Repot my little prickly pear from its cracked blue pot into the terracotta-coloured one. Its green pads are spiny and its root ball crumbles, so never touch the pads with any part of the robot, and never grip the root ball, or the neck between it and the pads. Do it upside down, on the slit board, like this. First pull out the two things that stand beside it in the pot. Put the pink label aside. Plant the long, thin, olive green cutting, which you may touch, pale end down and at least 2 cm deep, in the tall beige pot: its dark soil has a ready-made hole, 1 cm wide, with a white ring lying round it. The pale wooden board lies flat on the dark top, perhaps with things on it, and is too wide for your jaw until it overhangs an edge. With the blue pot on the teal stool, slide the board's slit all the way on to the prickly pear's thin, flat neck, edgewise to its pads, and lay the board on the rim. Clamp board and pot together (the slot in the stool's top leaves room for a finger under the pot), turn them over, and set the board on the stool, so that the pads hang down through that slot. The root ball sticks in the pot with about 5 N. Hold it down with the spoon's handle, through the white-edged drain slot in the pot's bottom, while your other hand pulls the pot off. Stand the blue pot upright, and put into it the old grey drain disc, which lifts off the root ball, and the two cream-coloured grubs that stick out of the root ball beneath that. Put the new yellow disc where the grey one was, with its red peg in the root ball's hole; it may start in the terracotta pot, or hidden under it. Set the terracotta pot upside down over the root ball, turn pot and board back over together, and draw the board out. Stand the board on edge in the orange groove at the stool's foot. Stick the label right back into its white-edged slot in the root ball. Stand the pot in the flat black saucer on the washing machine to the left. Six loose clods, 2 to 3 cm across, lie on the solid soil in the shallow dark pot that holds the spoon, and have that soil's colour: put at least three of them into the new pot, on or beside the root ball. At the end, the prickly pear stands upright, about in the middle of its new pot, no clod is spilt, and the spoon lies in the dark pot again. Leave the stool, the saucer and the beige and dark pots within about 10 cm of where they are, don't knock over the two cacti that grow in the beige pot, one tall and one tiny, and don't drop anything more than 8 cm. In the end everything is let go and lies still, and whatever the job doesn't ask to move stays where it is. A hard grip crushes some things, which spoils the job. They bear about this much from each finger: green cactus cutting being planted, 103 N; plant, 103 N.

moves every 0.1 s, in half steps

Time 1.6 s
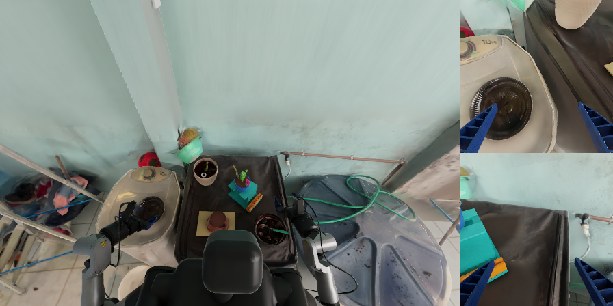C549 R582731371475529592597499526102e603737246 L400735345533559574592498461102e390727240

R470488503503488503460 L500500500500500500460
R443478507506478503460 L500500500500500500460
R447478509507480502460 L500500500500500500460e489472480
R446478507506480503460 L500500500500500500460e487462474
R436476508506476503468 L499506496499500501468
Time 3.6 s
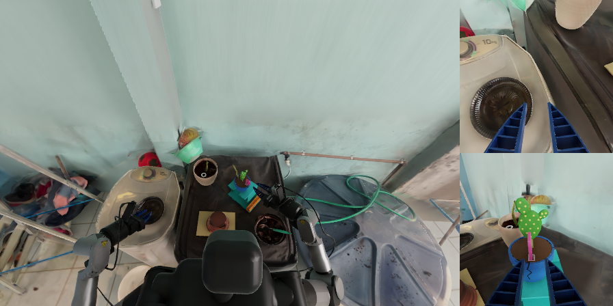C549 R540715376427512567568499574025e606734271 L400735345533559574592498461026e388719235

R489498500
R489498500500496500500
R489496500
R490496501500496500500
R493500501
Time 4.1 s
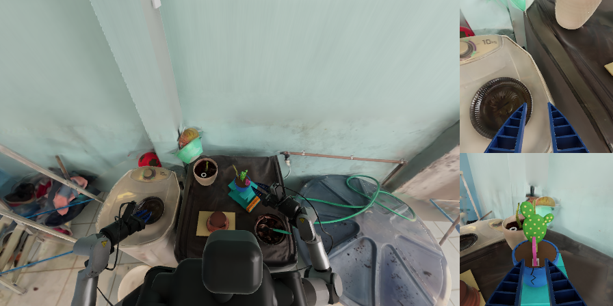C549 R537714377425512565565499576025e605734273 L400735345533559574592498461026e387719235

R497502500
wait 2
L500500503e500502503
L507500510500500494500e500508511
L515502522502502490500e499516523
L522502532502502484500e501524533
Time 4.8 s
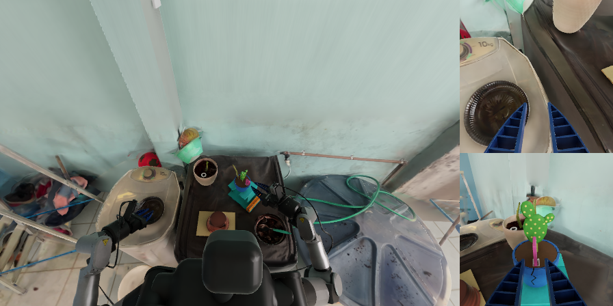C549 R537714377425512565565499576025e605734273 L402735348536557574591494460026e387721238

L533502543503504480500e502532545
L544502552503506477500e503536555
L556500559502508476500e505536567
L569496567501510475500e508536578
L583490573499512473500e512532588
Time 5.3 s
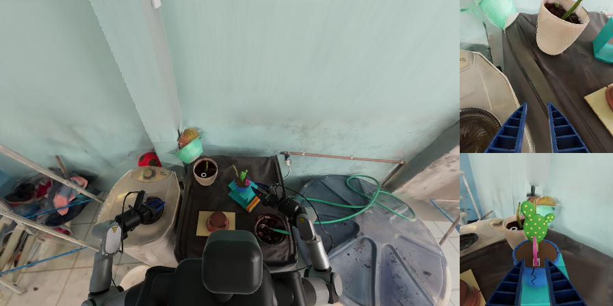C549 R537714377425512565565499576025e605734273 L417735362552546572585475454026e389729254

L596486575499516473500e516528598
L610480575499520476500e521520604
L623476571498522480500e525510611
L633468567496524484500e530498613
L638464562495526489500e535488616
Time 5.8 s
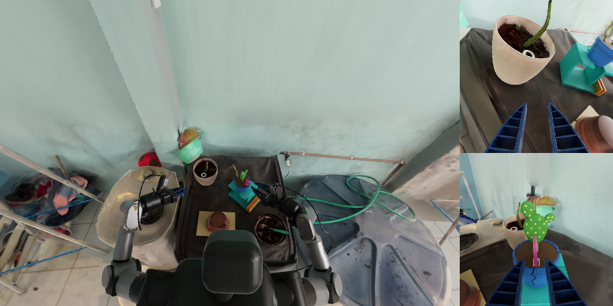C549 R537714376425512565565499576025e605734273 L446730380572537559569459441026e395731281

L641460553496526493500e539476614
L642458542496526498500e544466607
L638456535496524504500e547456602
L631454528497522508500e548446595
L623456519500520511500e549440583
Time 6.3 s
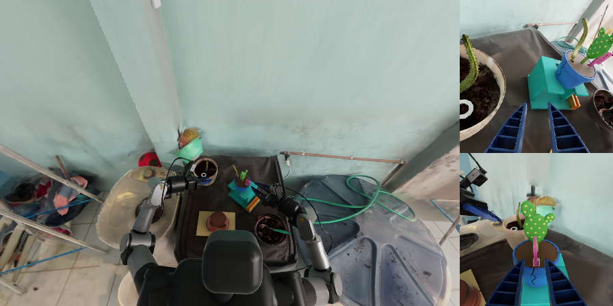C549 R537714376425512565565499576025e605734273 L481720389582540541556457429026e406721306

L611460513500518514500e548436573
L597464510501516516500e549434564
L585466508502512517500e547434552
L571470508502508517500e543438542
L558472506505506517500e537442534
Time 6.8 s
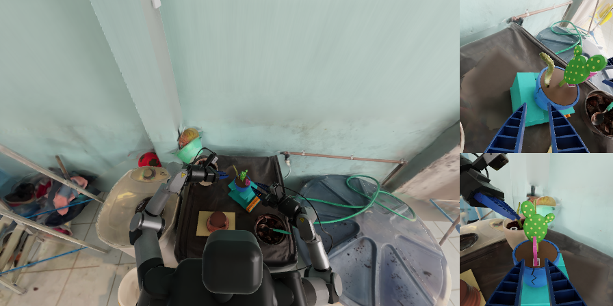C549 R537714376425512565565499576025e605734273 L503712391579551532554465423026e416706320

L545476504504504516500e532448525
L534480504504502513500e526458519
L523484503503500509500e519470512
L513490502e513482507
L506496503e506492503
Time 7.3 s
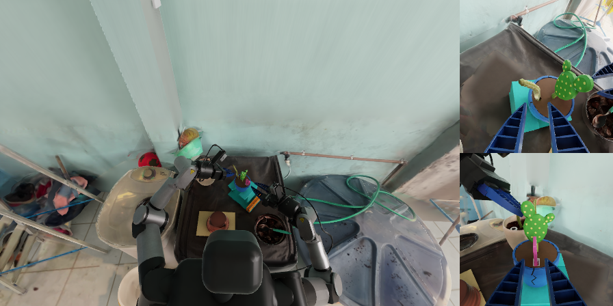C549 R537714376425512565565499576025e605734274 L509708392576557533555471422026e421698324

hold
hold
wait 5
R493500507 L508504503
R487502512 L514510506
R484502515 L518512508
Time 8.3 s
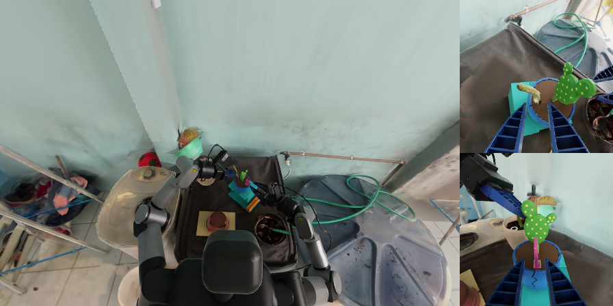C549 R535715378424513564565498576025e605734275 L511709393576557532555471422026e423698324

R483500517503502500500 L517512509
R485500517 L517510509
R487500512 L514508509
R491498511 L511506506
R496498507 L506504503
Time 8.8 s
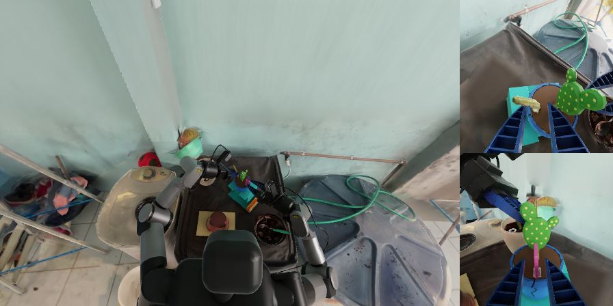C549 R532715381425512565565497576025e603735278 L515712394576557532555471422026e426698325

R496498507 L506504503
R494500508 L507504504
R494500508 L507506504
R494500508 L507504504
R494498508 L507504504
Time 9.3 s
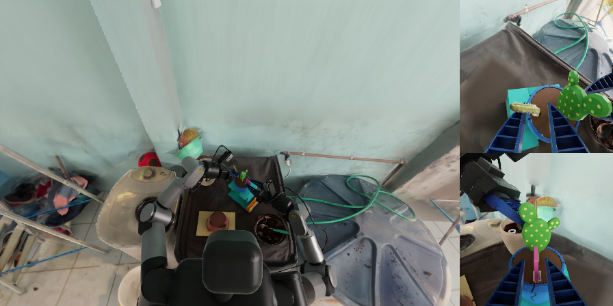C549 R530715382425512565565497576025e602735279 L517713395576557532555471422026e428699326

R497498506500502500474 L503502503500500503474
R501498504500502500474 L500502503500500503474
R501498501501500499488 L499500501500500500488
L500502500500500500493
L500500500500500500493
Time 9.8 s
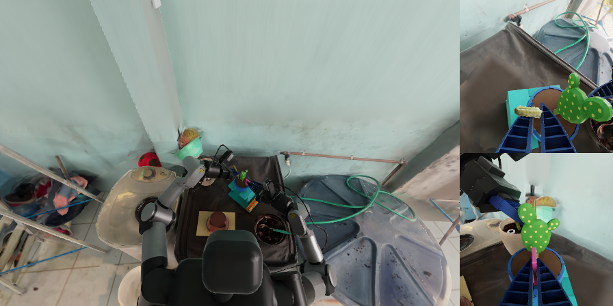C549 R530715383425512565565497576004e602735280 L517713395575557532555471422008e429698326

L497500500500500500493
L499500501
L500500500
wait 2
L503500497507500510493
L506500494512500519493
L509496492515500522493
L509496495515500522493
L506484494511502514493
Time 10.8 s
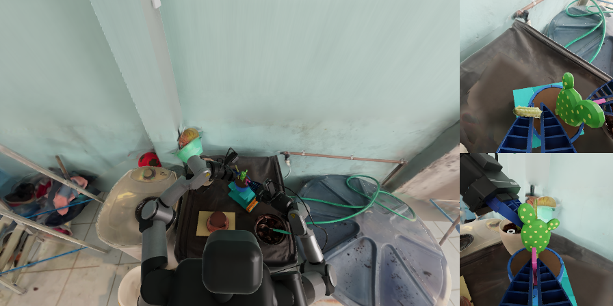C549 R530715383425513565565497576004e602734280 L518712395566564539559487420008e430694327

L503470497504502504493
R499498501497500497496 L501464499
R497498503493500493496 L500462500
R496496501493500493496 L500462500e503464500
R496492501494500494496 L501462501e503462500
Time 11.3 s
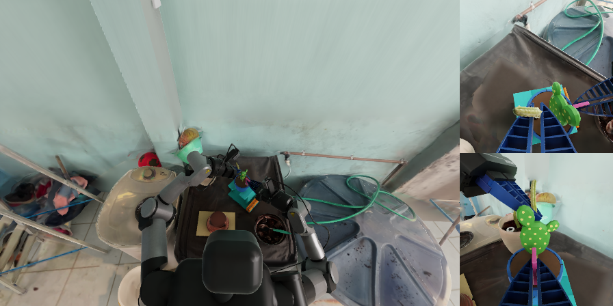C549 R530714383426517565566498575004e604732283 L519704394566565539558488420008e431688327

R497482500 L500476503
R499472499 L500490500
R499470499
R499474499
R500480500
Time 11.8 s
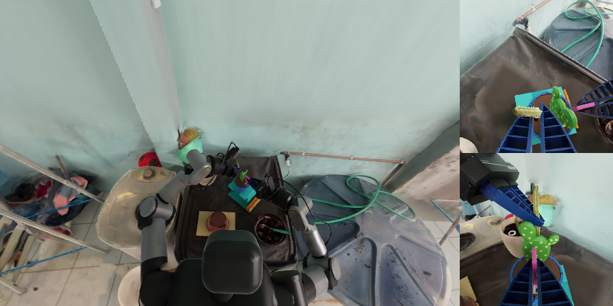C549 R529709383426519565565498576004e605728286 L519702394566564539558489420008e431686327

R501490499
R501490499 Le496486498
R500490500 Le494486497
R500488500
R501490499
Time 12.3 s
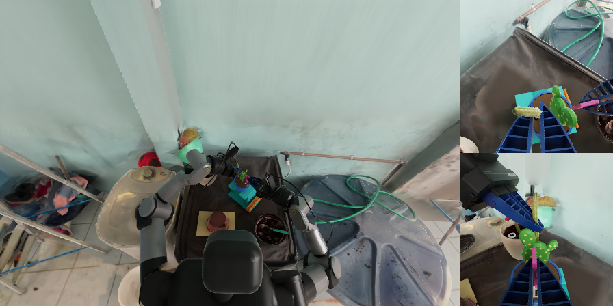C549 R530706383426519565565497576004e606727287 L518702394566565539558489420008e431684327

R501490499
R499490499
R499492499
hold
hold
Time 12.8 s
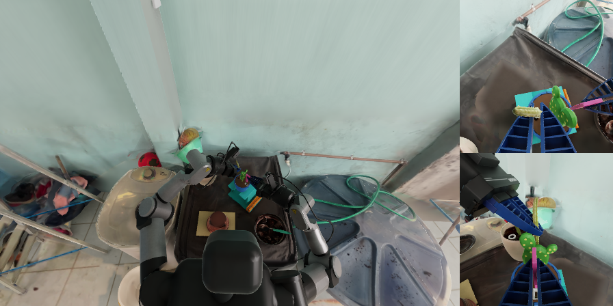C549 R530704383426519565565497576004e606726287 L518702394566565539558489420008e430684327

hold
hold
L472506508501498501493
L444512517503496503493
L436516520504496504493
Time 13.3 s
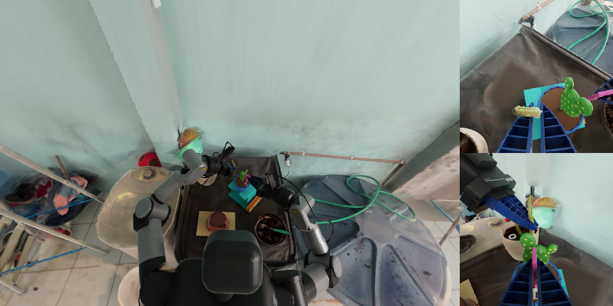C549 R530704383426519565565498576004e606726287 L511703397564565541560491421008e426685326

L437516515504496504493
L433514514504496504493
L436514514503496503493
L437514512501496504493
L433514514503496506493
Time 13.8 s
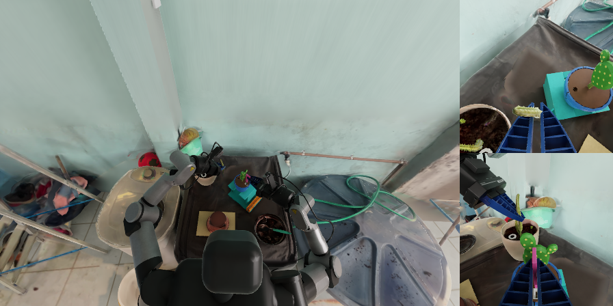C549 R530704383426519565565498576004e606726287 L495706401560566546563497423008e417686322

L435514512504496504493
L436516514503496503493
L435518515501496504493
L437516518500494503493
L437520521500496503493
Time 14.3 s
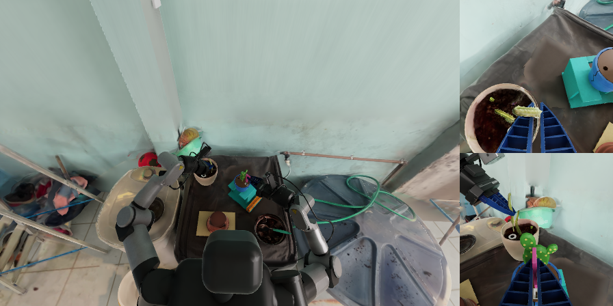C549 R530704383426519565565498576004e606726287 L479709405556566550566501425008e410688319

L440522521501496501493
L444520520e482500490
L463514513499498501493e490496493
L474522511
L486522508
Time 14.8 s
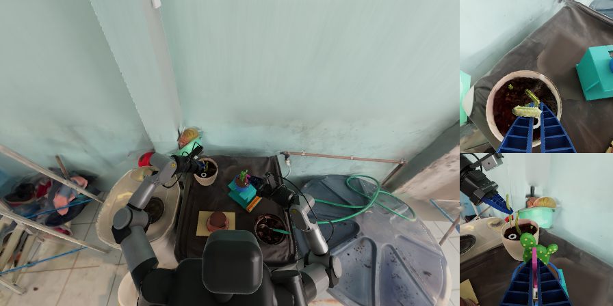C549 R530704383426519565565498576004e606726287 L468713409554567551567502426007e407688317

L487528507500498500493
L490522504
L493520501
L496518501
L497518500
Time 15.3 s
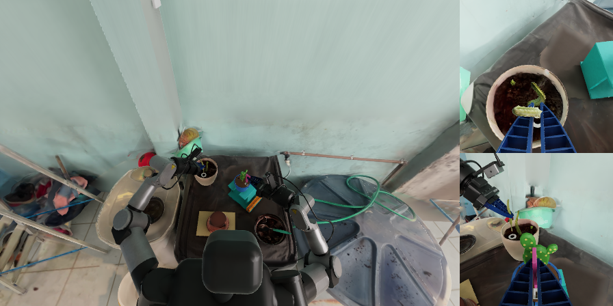C549 R530704383426519565565498576004e606726287 L467718410554567552568501427007e407690316

L500516500
L500514500
L500514500
L501516499
L501514499
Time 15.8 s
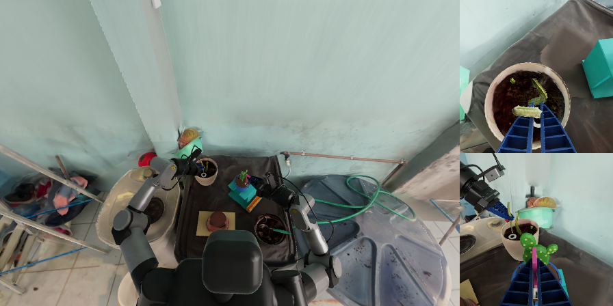C549 R530704383426519565565498576004e606726287 L466720410554567552568502427007e406691316

L501510499
L501506499
L501504499
L501504499
L501504499
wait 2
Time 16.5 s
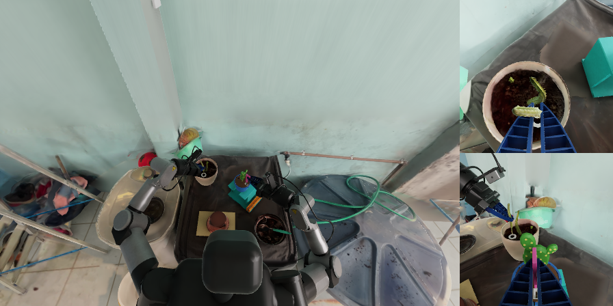C549 R530704383426519565565498576004e606726287 L467721410554567552568502427007e406692316

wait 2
L497510500503504503493
L496520501506506506493
L496526501
L499526501
L500518500
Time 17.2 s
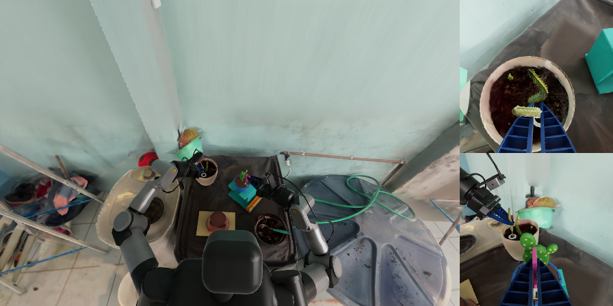C549 R530704383426519565565498576004e606726287 L466726410553567552566505425007e406694316

L500516500
L499516501
L499518501
L500512500
L500508500
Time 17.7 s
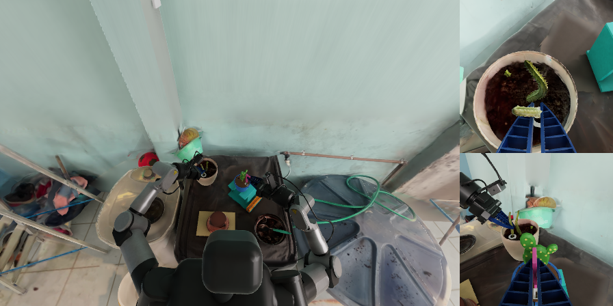C549 R530704383426519565565498576004e606726287 L466729410553567552566505425007e405696315

L500508500
L500510500
L500510500
L500510500
L500508500
